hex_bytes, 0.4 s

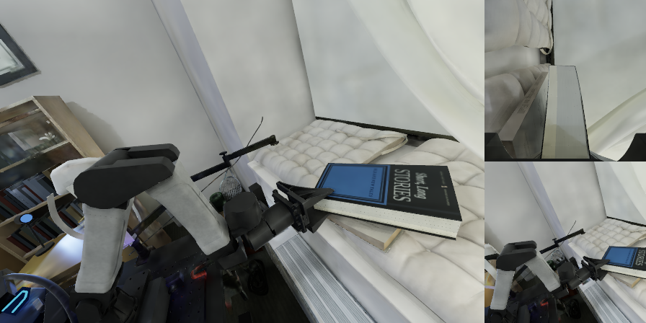R 83 313 310, 89 3 45, 3 -100 0, 43. Camera 446, -17 43 88, 93 37 0

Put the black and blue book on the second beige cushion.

9B7807884802B397EBFFF
